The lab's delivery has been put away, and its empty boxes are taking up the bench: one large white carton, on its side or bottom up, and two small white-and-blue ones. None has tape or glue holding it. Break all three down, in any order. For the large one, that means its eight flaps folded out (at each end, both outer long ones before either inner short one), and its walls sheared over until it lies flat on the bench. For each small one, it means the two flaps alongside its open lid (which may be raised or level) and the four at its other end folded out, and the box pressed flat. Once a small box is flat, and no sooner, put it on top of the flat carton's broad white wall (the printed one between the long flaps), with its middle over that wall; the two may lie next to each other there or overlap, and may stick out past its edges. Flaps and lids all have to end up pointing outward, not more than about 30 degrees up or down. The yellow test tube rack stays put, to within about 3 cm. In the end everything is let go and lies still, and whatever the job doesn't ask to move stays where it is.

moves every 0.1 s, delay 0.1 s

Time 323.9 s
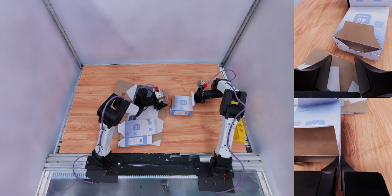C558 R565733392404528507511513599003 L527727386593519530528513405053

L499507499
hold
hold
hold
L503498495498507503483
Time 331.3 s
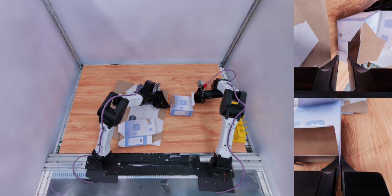C558 R565733392404528507511513599003 L529731378580558517559420493021

L497483508504495501500
L497482507504497500500
L497481506504498500500
L497481505504498499500
L498482504504499499500
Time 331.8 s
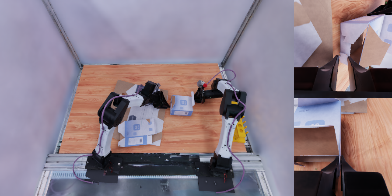C558 R565733392404528507511513599003 L529731379577560521562422494021

L498487503
L498496501
L498504500
L498507499
L499506499
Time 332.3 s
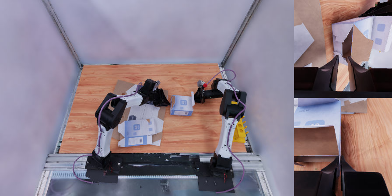C558 R565733392404528507511513599003 L529726380578558523561421492021

L500505499
L500505499
L500505499
L500505500
L500504500
L500504500
L502509501
L503513502
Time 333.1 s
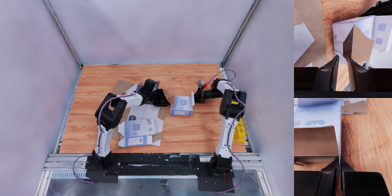C558 R565733392404528507511513599003 L529726380578558523561421492021

L505516503
L505513505
L507506507
L510501509503499498500
L512498510503499498500
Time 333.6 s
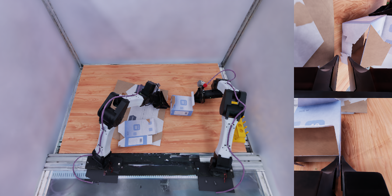C558 R565733392404528507511513599003 L529733379576561521563423495021

L514497510504499497500
L515495510504500497500
L513493509503500497500
L511492509503499497500
L509492509503499497500
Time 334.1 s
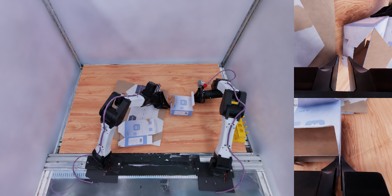C558 R565733392404528507511513599003 L530735380576561521563423494021

L509491508503499497500
L509492508503499497500
L508492507503499497500
L507492505
L504494503
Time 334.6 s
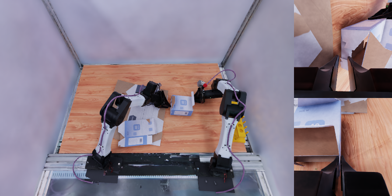C558 R565733392404528507511513599003 L532734381577560523562422493021

L502496502
L501498501
hold
hold
hold
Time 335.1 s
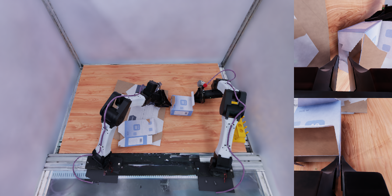C558 R565733392404528507511513599003 L532733382578558524561421492021

hold
L501498499499501501507
L502496498499501501507
L502496498499501501506
L500500496
L500505495497500502500
L502507496497500502500
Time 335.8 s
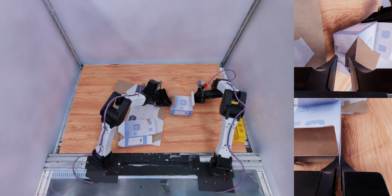C558 R565733392404528507511513599003 L534731383578557525560421491028

L504509497497500502500
L505511498498500502500
L504511498498500502500
L502508499
L500505500
